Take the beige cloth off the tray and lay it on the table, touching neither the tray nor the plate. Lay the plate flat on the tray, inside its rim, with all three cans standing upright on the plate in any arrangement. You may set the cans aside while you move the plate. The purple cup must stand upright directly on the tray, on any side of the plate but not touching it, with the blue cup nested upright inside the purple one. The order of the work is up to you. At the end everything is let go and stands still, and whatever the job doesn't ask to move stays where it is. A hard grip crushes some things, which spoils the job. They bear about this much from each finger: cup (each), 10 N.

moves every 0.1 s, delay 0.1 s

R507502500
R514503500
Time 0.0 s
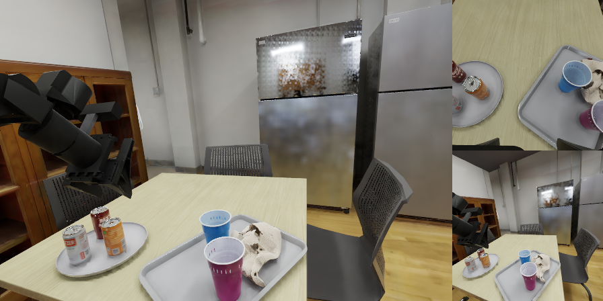C513 R440542364520570569596498474073

R521506500499501500460
R524509500497502501460
R530514501493506502469
R537518503489510503491
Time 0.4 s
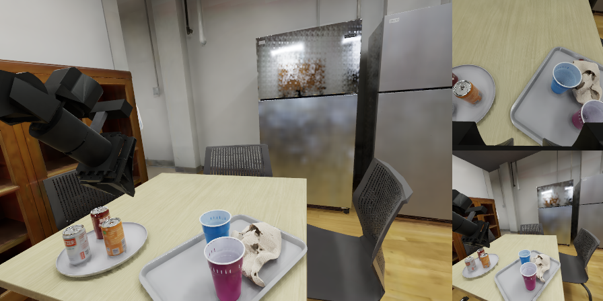C513 R448542363524569569595498470028

R529518502490508503507
R531518501490509503500
R535517499490511503500
R542518500489513503500
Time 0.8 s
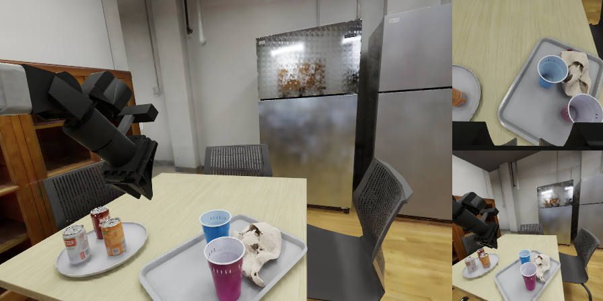C513 R458545364527575560592498461028

R544521498488515503500
R545521498487515503500
R543520498488515503500
R538520498490515503500
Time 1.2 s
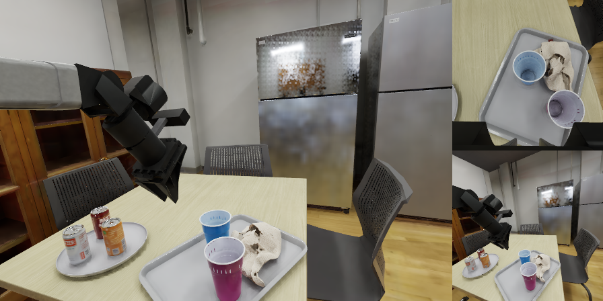C513 R471548364532582548586496449028

R532521498490514503500
R521518497492510502500
R515522499495507501500
R511524498496505501500
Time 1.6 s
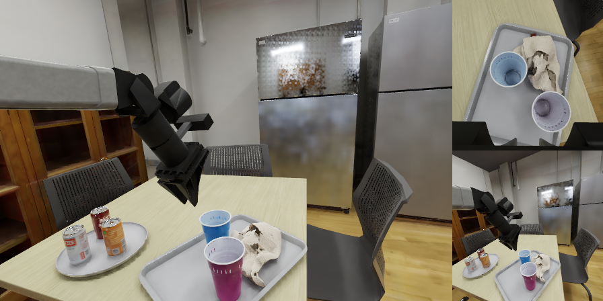C513 R480551364536585539580494441028

R511528499496504502500
R508534495494503503500
R506536493493503504500
R503534492492502504500
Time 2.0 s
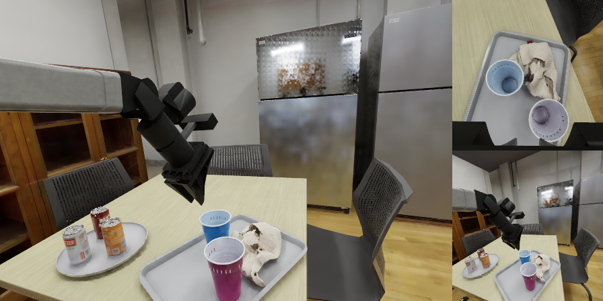C513 R483552366538583541579494439028

R502533493493502504500
R502533493493502504500
R501534492493502504500
R501534492493502504500
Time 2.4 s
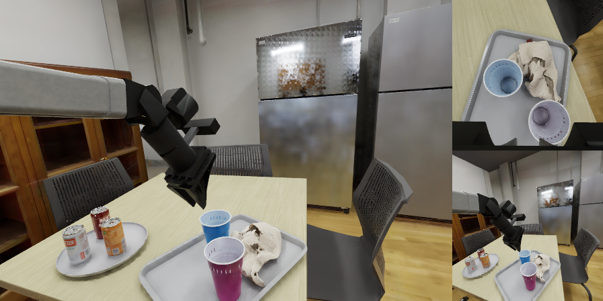C513 R484555367538583541579494439028

R501531492493502504500
R500528491493502504500
R500527491493502504500
R500526491493502504500
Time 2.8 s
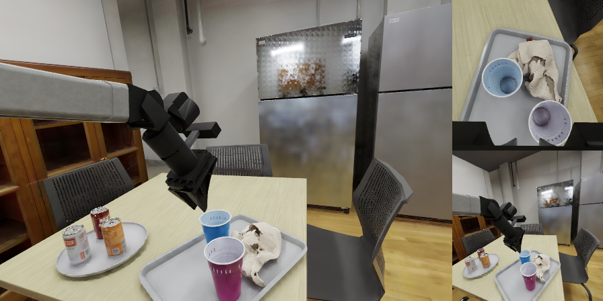C513 R484556367538583541579494439028

R500526491493502504500
R500526491493502504500
R500522492494502503500
R500512495497501502500
R500503498
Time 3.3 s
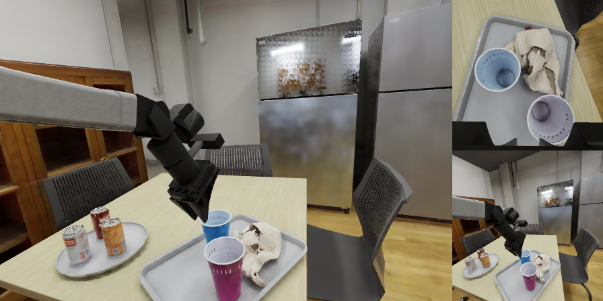C513 R484562365536586536579493439028

hold
hold
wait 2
R501504501
R502509502
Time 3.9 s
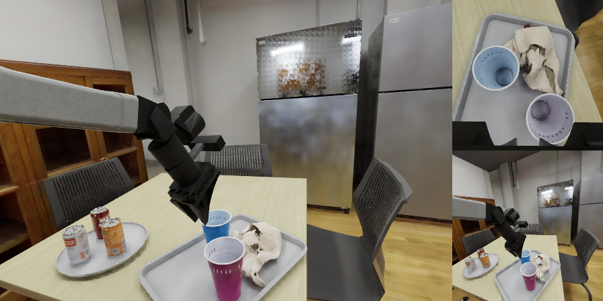C513 R484563365536586535578493438028

R504522504
R505530505
R503528502
R502526500497500502500
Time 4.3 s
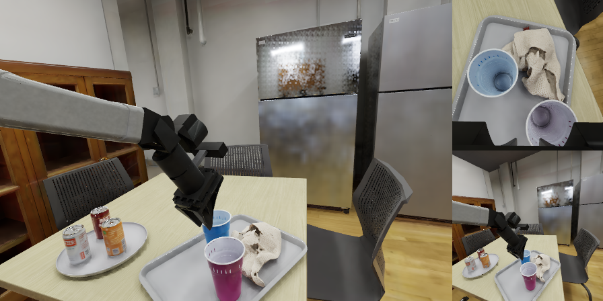C513 R486569366537586537578493438028

R503520503
R503518504
R502517502
R501515501
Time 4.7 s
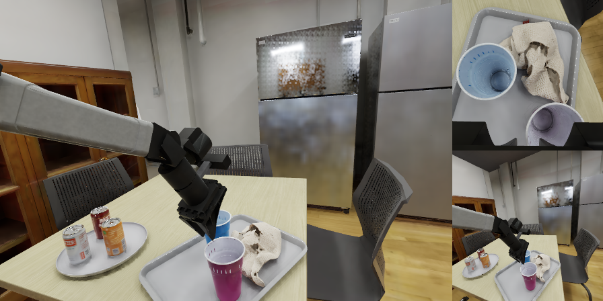C513 R487575367536586536578493438028

R502512501
R502511501
R502512501
R501510500
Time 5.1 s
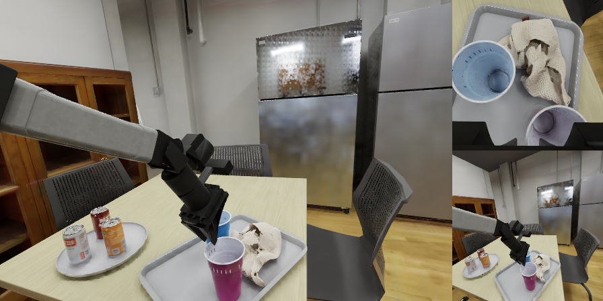C513 R488578368536586536578493437028

R500510500
R501509501
R501507501
R500506500
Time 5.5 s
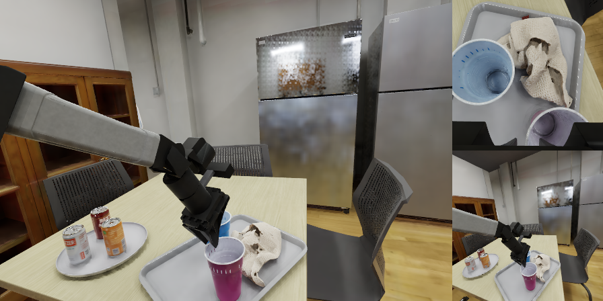C513 R488580368536586535578493437028

R500505500
R500504500
R500504500
R500504500
R500503500
hold
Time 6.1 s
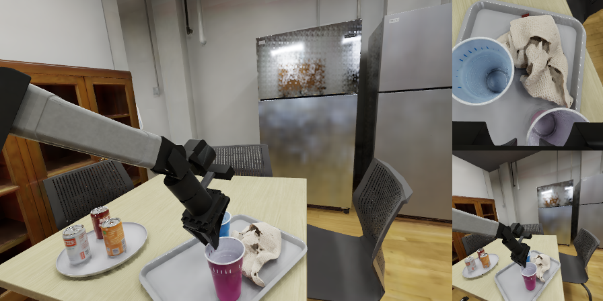C513 R488581368536587535578493437028

hold
hold
hold
R499500500500499499478
R500500500500499499478
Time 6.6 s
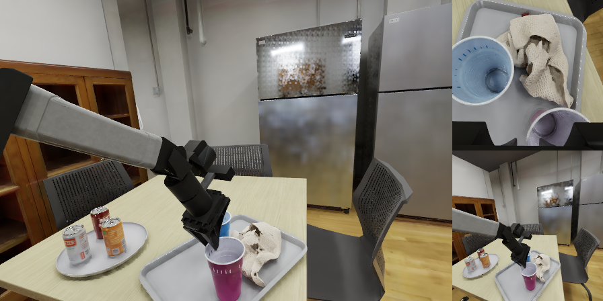C513 R488582368536587535578493437021

R499500500500499500491
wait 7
R499495500
R499490499
R498480498
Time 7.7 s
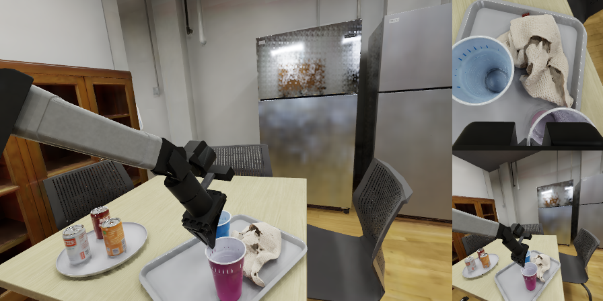C513 R488582368536587535578492438003

R499469499
R493467494
R489465491504499497500
R483470487505499497500
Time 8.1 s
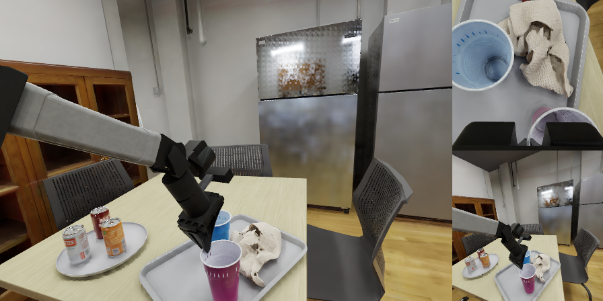C513 R485580364533590530578492438003

R480482483503499498500
R481493484501499499500
R485495490
R490495497503499498500
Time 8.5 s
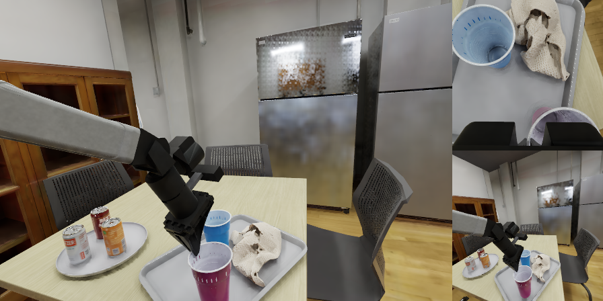C513 R480578357532590530579492439003

R494494500504499498500
R495494501504499498500
R495495501504499498500
R496494502504499497500
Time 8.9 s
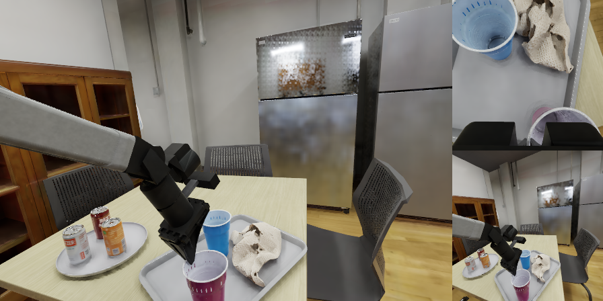C513 R478581355531590529579492439003

R497491503504500497500
R498492504504500497500
R498495505504500498500
R498495504503499498500
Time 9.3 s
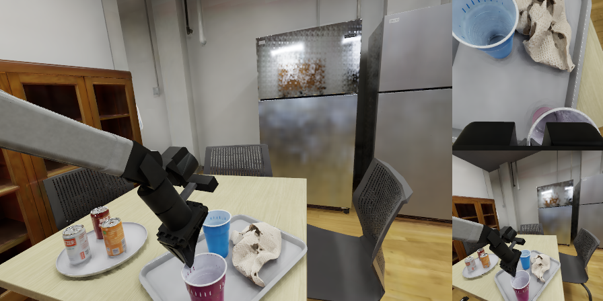C513 R477582355532590531579492439003

R498495504
R498495503
R498495503
R497495503
R498495503
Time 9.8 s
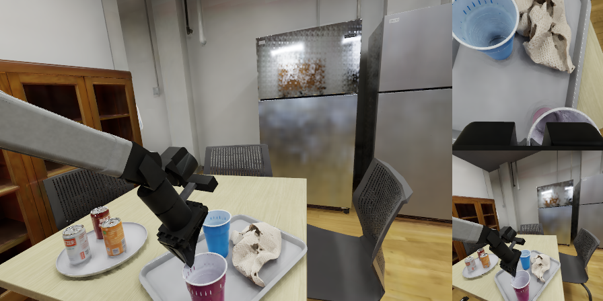C513 R477582355533589531579492439003

R498495503
R499495502
R499495502
R500495502
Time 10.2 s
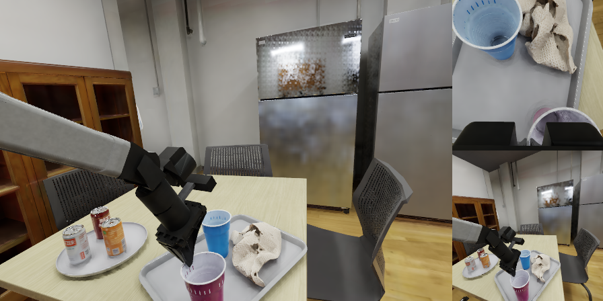C513 R477582355533589532580492440003

R501496502
R501497501
R501498501
R501498501
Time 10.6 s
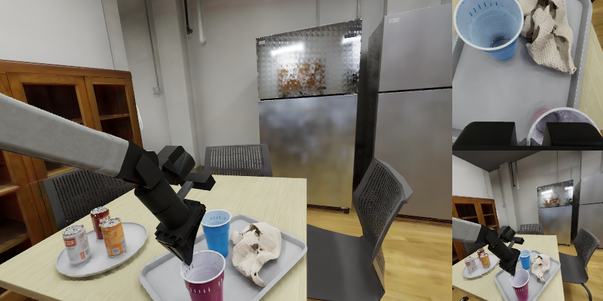C513 R476581356533589533580492440003

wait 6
R501501500
R501503500
R501505500
R500506498
R499507497499501501524
R498507496498501501524
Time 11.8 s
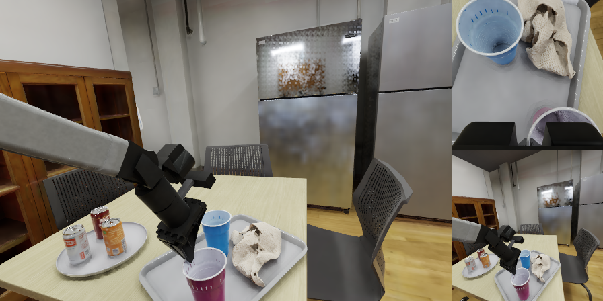C513 R477581357534587534580492440008

R498507495498501502513
R498507495
R498508495
R497507496
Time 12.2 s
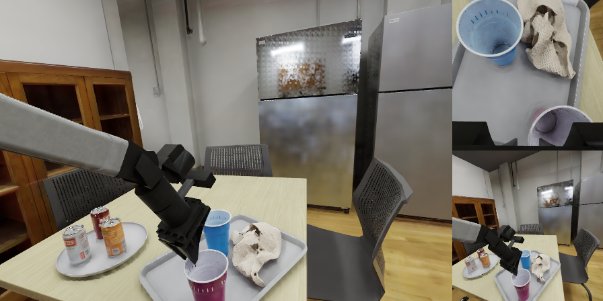C513 R477581357534587535579493440027

R498506496
R499505497
R498499498
R498493498
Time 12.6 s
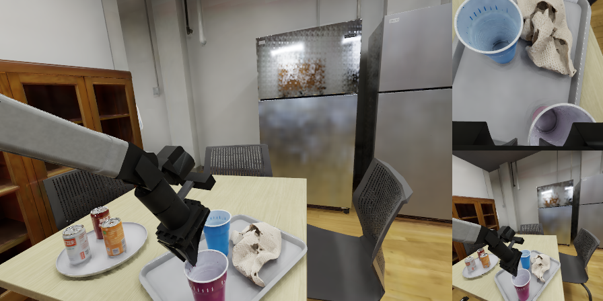C513 R477582356534588533579493440027

R499476499
R501458502
R505443515505500496500
R508435526509500494500
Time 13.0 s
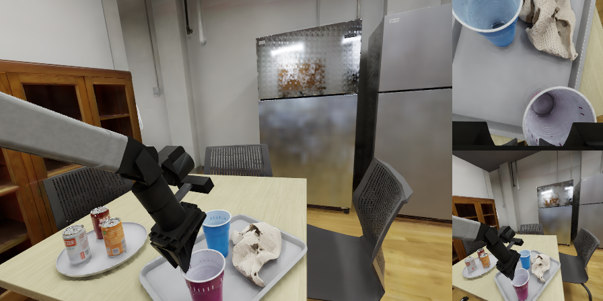C513 R473579352528592526580492440027

R508444538509497494500
R506457543507495495500
R505470545505494496500
R504484545503495497500
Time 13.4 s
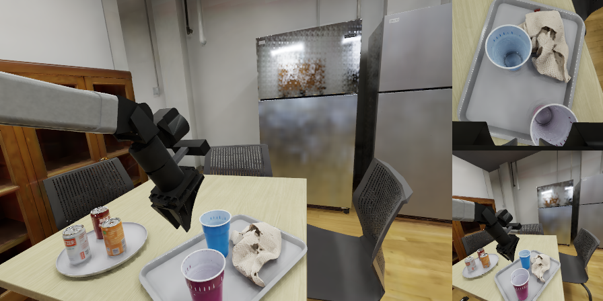C513 R475562362532589534581493442027

R503489545501495498500
R504487546502495498500
R505485548503495497500
R506485548503495497500
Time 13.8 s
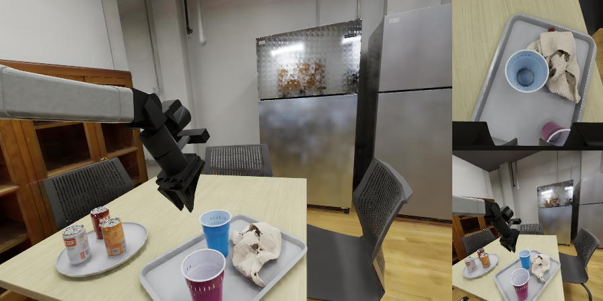C513 R475559375530588537585493447027

R505486545502495497500
R505492542502495498500
R505497538502496498500
R505501532502496498500
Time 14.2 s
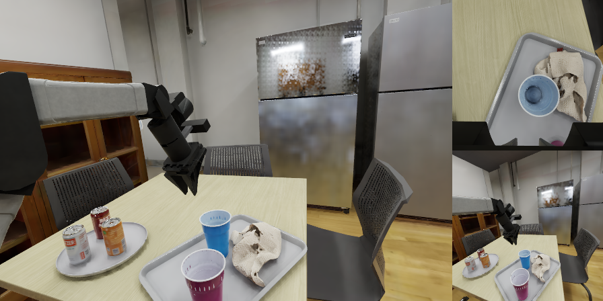C513 R476555388529587540587494451027

R504507523501497498500
R503511515501497498500
R504512512
R503513510
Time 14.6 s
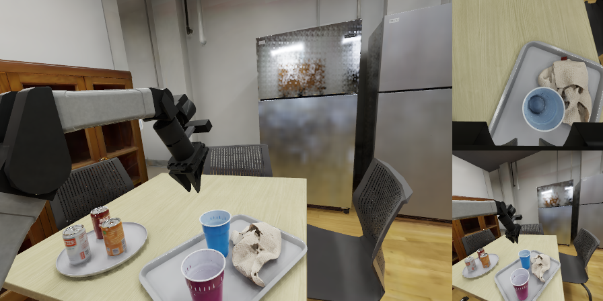C513 R477556394529586542588494452027

R501517505497498500500
R501517505497498500500
R501518505498498500500
R502518506
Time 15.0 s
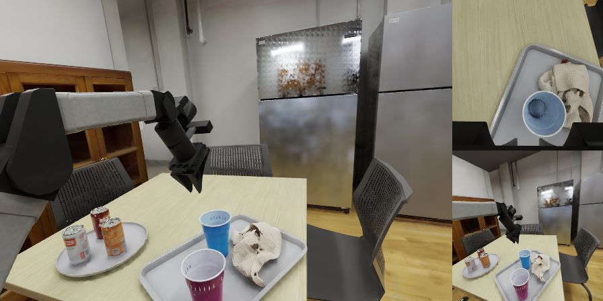C513 R478558396529586543588494452027

R501519505498498500500
R501515504
R500514503497498500500
R500512503497498500500
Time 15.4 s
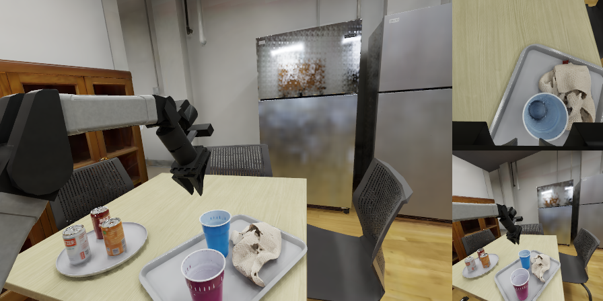C513 R478560396530585543588494452027

R501511503
R501510503
R501509503
R500507503
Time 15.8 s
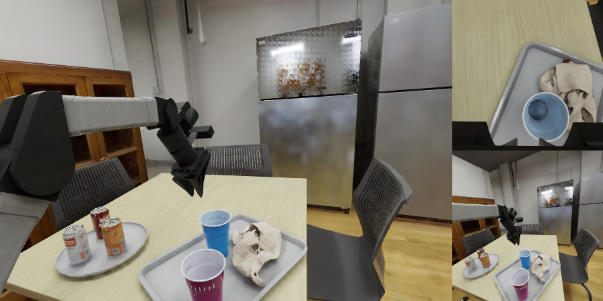C513 R478562396529586542588493452027

R500502503
R500497503
R501495502
R501496502
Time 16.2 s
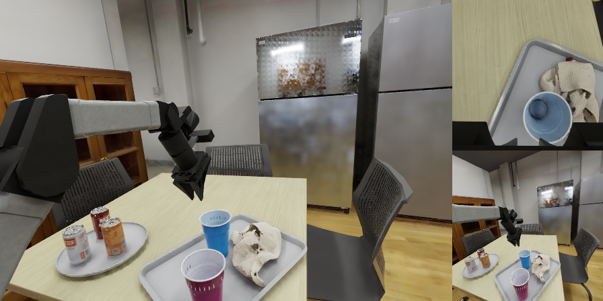C513 R478564397528587541588493454027

R501498501
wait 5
R501505501
R502510503
R503523506
R502535505
